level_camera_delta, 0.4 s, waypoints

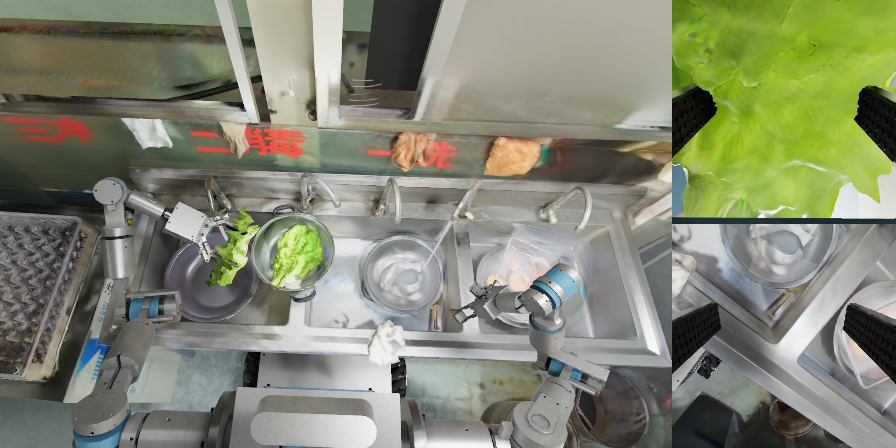R 389 1095 260, -5 97 23, 81 -10 58, 93. L -240 1027 384, 83 50 -26, 28 3 96, 85. Camera 1277, 2 91 42, 100 -2 0

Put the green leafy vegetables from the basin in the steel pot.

R500500500500500500500 L676559565505502519459
